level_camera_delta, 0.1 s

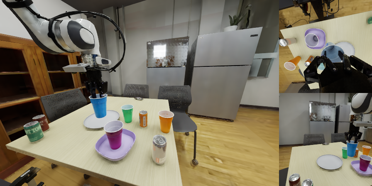R -227 151 453, 1 100 1, -92 1 40, 54. Camera 388, -1 27 96, 100 3 0

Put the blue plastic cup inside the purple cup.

R532474463499500502500
